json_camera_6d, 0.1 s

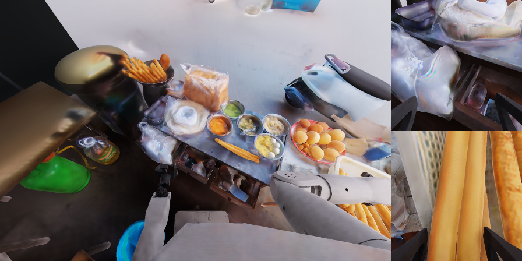R 790 326 698, 7 44 90, 73 59 -35, 62. L -187 227 894, 0 -61 79, 100 0 0, 89. Base. Camera 994, 0 -53 -85
{"right": {"position": [0.790, 0.326, 0.698], "rotation": [0.682, -0.678, 0.274, 0.728, 0.591, -0.347], "gripper": 0.062}, "left": {"position": [-0.187, 0.227, 0.894], "rotation": [0.002, -0.789, -0.614, 1.000, -0.001, 0.004], "gripper": 0.089}, "base": [0.000, 0.000, 0.000]}

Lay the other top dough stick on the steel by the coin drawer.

{"right": {"position": [0.807, 0.331, 0.706], "rotation": [0.666, -0.683, 0.298, 0.743, 0.572, -0.348], "gripper": 0.062}, "left": {"position": [-0.187, 0.227, 0.894], "rotation": [0.002, -0.789, -0.614, 1.000, -0.001, 0.004], "gripper": 0.089}, "base": [0.000, 0.000, 0.001]}
